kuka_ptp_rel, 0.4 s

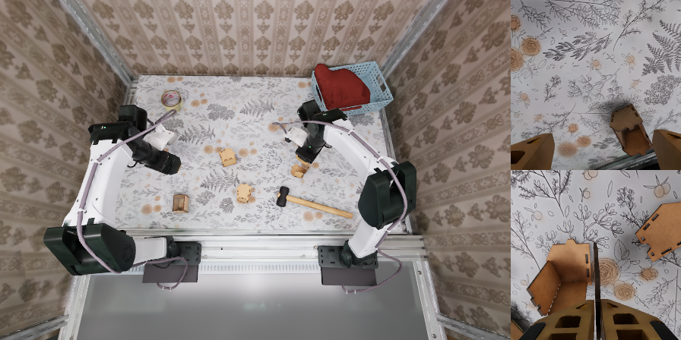R joints 22 112 89 -65 -1 -33, 348 -164 90, 2 3 -100, 81 -58 0, 2. L joints 5 86 75 -73 6 25, 279 315 165, 10 -10 -99, -35 -94 6, 66. Camera 23 21 850, 33 0 -94, 2 -100 1

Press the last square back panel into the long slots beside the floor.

R: PTP_REL {A1 0.12, A2 -0.16, A3 -0.45, A4 0.49, A5 -0.06, A6 0.16}
R: GRIP(0.0)
L: PTP_REL {A1 -0.01, A2 -0.27, A3 -0.25, A4 0.16, A5 -0.13, A6 -0.16}
L: GRIP(67.2)
